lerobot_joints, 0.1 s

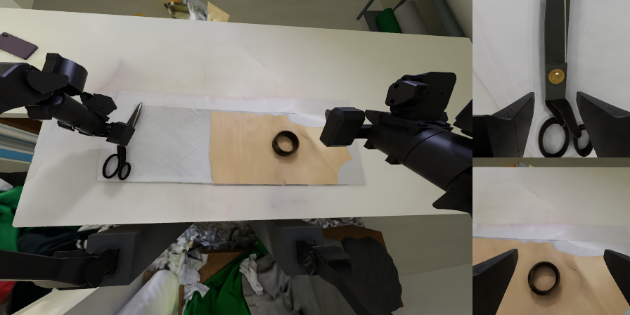R joints 1 69 73 -45 -1 0, 347 -302 273, 75 3 -66, 3 -100 -2, 86. L joints 0 117 90 -66 0 17, 375 312 51, -4 -1 -100, -29 -96 2, 41. Camera 193 -45 539, 23 -7 -97, -2 -100 7
{"right_j1.pos": 0.8, "right_j2.pos": 69.5, "right_j3.pos": 73.1, "right_j4.pos": -45.3, "right_j5.pos": -1.1, "right_j6.pos": 0.4, "right_grip.pos": 100, "left_j1.pos": 0.4, "left_j2.pos": 116.7, "left_j3.pos": 90.2, "left_j4.pos": -65.6, "left_j5.pos": 0.3, "left_j6.pos": 17.5, "left_grip.pos": 48}

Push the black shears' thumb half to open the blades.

{"right_j1.pos": 0.8, "right_j2.pos": 69.5, "right_j3.pos": 73.1, "right_j4.pos": -45.3, "right_j5.pos": -1.1, "right_j6.pos": 0.4, "right_grip.pos": 100, "left_j1.pos": 0.3, "left_j2.pos": 113.2, "left_j3.pos": 85.6, "left_j4.pos": -64.5, "left_j5.pos": 0.2, "left_j6.pos": 20.0, "left_grip.pos": 47}
